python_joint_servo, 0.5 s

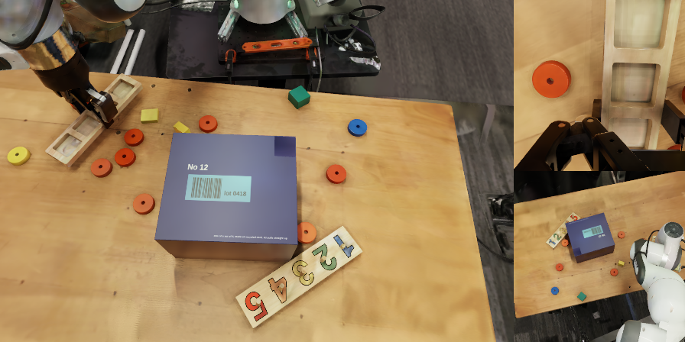R joints -28 16 -8 -123 1 139 -7, 463 -333 33, -2 -1 -100, 50 86 -2, 53. Camera 847 -32 556, -45 1 -89, 2 100 1
arm.servo_j([-0.480, 0.271, -0.139, -2.142, 0.024, 2.422, -0.116])
arm.gripper.move(0.053)

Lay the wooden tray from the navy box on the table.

arm.servo_j([-0.488, 0.292, -0.135, -2.176, 0.050, 2.485, -0.133])
arm.gripper.move(0.014)
